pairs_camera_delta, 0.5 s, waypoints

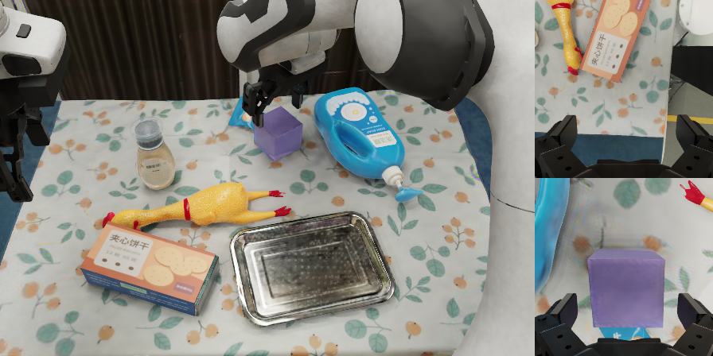R 20 -126 997, 0 65 76, -81 45 -38, 85. L -286 -13 623, 1 66 75, 6 75 -66, 85. Camera 766, 0 -65 -76

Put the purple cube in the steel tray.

R: position x=+0 y=+34 z=+40 rotation rx=+0.2 ry=+0.0 rz=+0.1
